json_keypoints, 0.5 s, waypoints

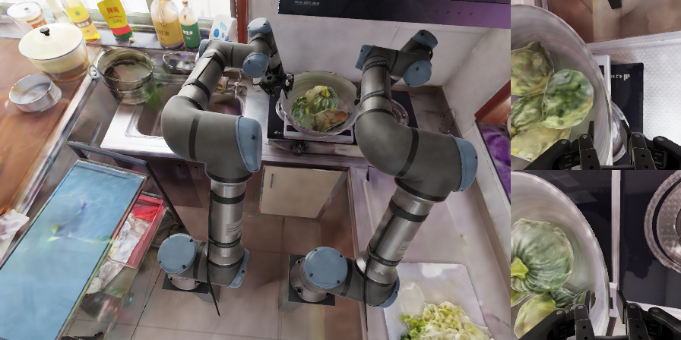R 662 -391 236, 0 34 -94, 0 -94 -34, 37. L 662 -67 238, 1 -34 -94, 1 94 -34, 36. Camera -188 -9 1055, 51 2 -86, 8 -100 2
{"right": {"points": [662.4, -431.3, 349.3, 662.1, -364.0, 245.9, 662.1, -417.5, 226.7]}, "left": {"points": [661.1, -26.1, 351.4, 662.1, -40.2, 228.9, 661.5, -93.3, 248.0]}}

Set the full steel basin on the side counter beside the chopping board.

{"right": {"points": [662.9, -428.8, 341.6, 662.2, -363.0, 237.7, 662.2, -413.4, 219.6]}, "left": {"points": [661.1, -28.4, 342.0, 661.4, -44.0, 220.1, 661.0, -93.7, 237.9]}}
